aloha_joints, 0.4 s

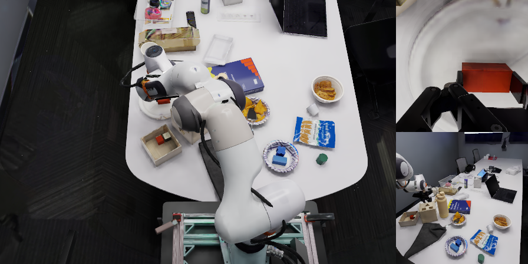R joints 24 63 4 -76 -9 140 24, 644 326 35, 1 -2 -100, -13 99 -2, 58. Camera -234 173 1378, 46 -1 -89, 0 -100 1
[0.415, 1.100, 0.076, -1.330, -0.156, 2.451, 0.417, 0.67]

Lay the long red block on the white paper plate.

[0.413, 1.109, 0.076, -1.322, -0.124, 2.452, 0.384, 0.20]
